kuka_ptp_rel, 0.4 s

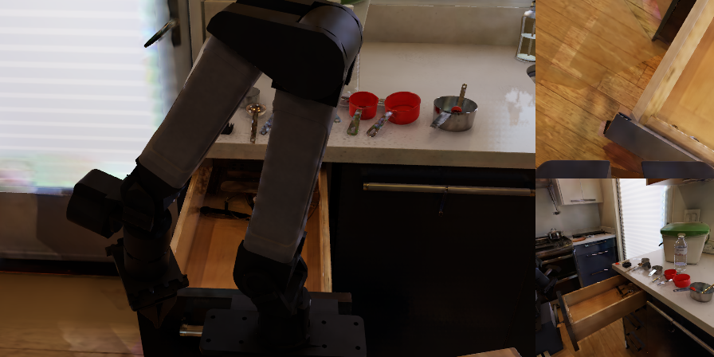R joints 76 79 21 -16 17 43, 65 178 -53, 34 18 -92, 51 -86 2, 0. Camera -543 -15 553, 85 5 -52, 6 -100 0

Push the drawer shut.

PTP_REL {A1 0.41, A2 1.27, A3 -0.32, A4 1.38, A5 0.40, A6 0.52}
